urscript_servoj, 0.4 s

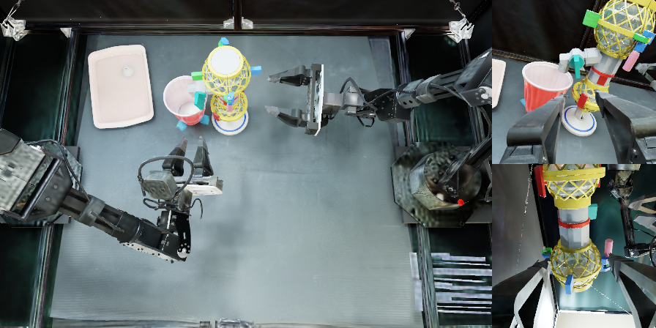R joints -40 10 57 -35 -72 -167, 165 -73 166, 10 99 0, -99 10 1, 59. L joints -24 27 20 -105 -102 21, 56 87 162, 99 -11 -3, -9 -93 36, 27. Camera -207 -15 934, 27 -1 -96, 0 -100 1
servoj([-0.6908, 0.1700, 0.9985, -0.6050, -1.2521, -2.9167]) # right
rq_move(3) # right
servoj([-0.4264, 0.4720, 0.3488, -1.8259, -1.7825, 0.3696]) # left
rq_move(140) # left

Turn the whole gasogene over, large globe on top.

servoj([-0.6928, 0.1654, 1.0022, -0.6001, -1.2568, -2.9267]) # right
rq_move(0) # right
servoj([-0.4281, 0.4739, 0.3472, -1.8267, -1.7834, 0.3702]) # left
rq_move(138) # left
